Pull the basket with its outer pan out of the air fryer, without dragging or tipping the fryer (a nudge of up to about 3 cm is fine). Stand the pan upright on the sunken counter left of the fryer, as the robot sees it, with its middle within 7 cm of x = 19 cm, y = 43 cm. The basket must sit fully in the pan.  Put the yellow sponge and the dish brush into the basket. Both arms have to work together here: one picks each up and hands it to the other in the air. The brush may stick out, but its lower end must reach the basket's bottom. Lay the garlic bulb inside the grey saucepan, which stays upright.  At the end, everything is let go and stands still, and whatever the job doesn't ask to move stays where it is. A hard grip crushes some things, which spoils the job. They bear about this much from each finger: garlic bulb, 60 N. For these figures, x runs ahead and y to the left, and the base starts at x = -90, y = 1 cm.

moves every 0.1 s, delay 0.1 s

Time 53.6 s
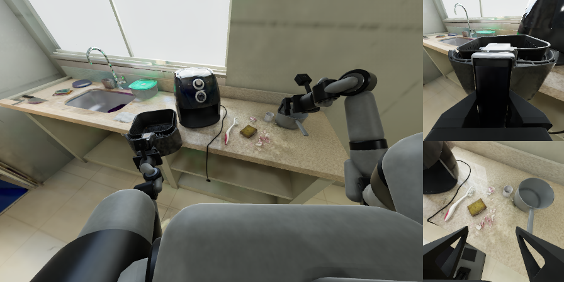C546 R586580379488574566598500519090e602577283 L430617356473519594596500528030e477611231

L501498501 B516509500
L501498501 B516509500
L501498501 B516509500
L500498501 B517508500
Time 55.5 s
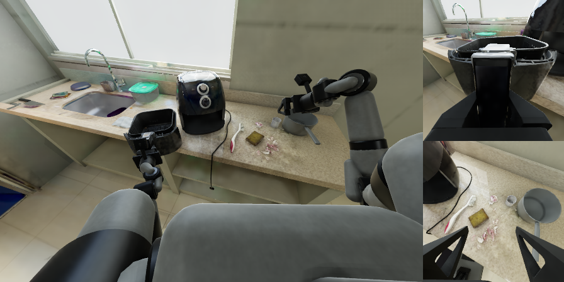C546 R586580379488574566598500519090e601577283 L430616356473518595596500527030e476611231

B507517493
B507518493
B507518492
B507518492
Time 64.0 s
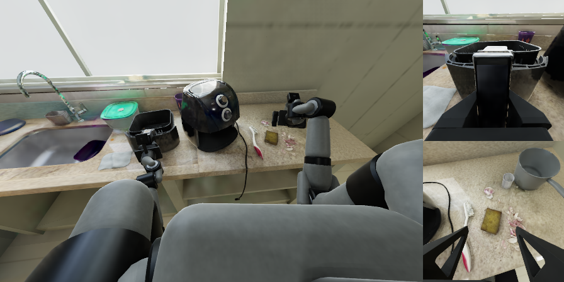C546 R588604383512575565599499484090e575595284 L426620367472517594596500528029e474611241

R499525504500511501500 L499507503
R496524505499510502500 L499508502
R496518502499506502500 L499507500
R498513502500505501500 L499510499
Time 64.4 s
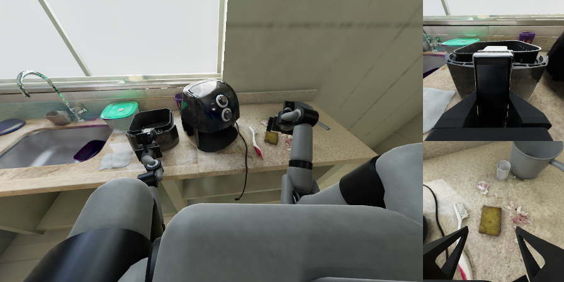C546 R588613384520575563596499471090e565598283 L425620368472516595596500529029e473611243

R500512502500505500500 L500513498
R498513501499505501500 L500514497
R498511501500504501500e480500502 L501516497
R498507502e481499502 L501517496
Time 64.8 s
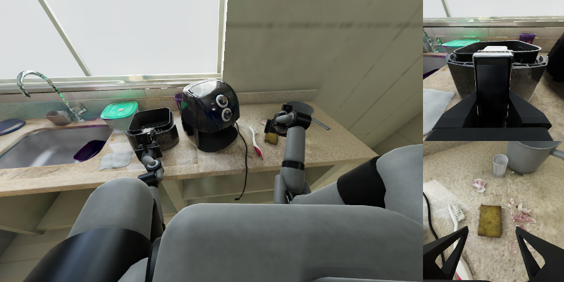C546 R589616385525575562593498464090e560598284 L425620369472513595596500529029e473611243

R496504501 L501520496
L501518496
L501520496
L501520496497500499490
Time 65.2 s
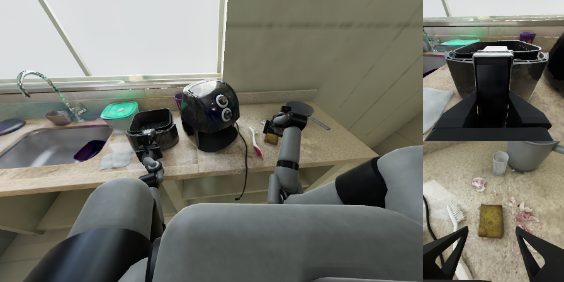C546 R588618385524575562593499464090e556598284 L425622369471513595596500529029e473611243

Re491498502 L501518496497500499490
Re491498502 L502517496497500498490
R498499500 L502516495497500498490
L502515495496500499490
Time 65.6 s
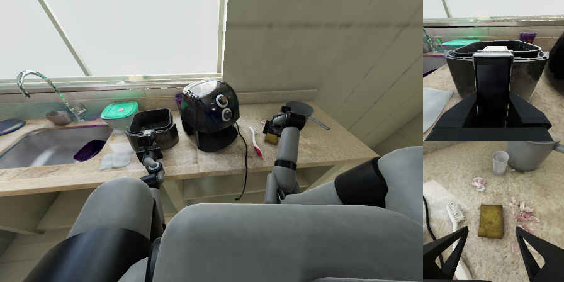C546 R587618386523575562594501465090e555598284 L425623369471512595596500529029e474611244

R503498499 L501514496496500499490
R502498499 L501514496497500498490
R502499499 L501513497497500498490
L501512497497500499490
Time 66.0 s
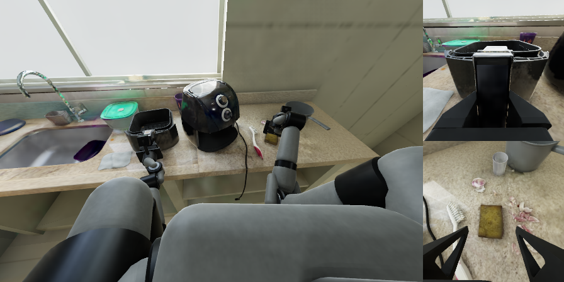C546 R588618386524575562593499464090e555598284 L425623369471512595596500529029e474611244

L501509497
L501505497
L501505498
L501505498
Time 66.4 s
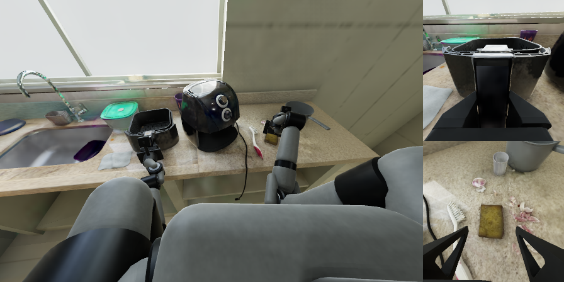C546 R588618385524575562593500464090e554598284 L425625369471514595596500529029e474611243

R500513503499501500500 L500505497499500499540
R500527505 L500504498499500499540
R500532505 L503492490496505499540
R502527503 L506468487497510499535
R502522505e489497502 L503458488499513500521
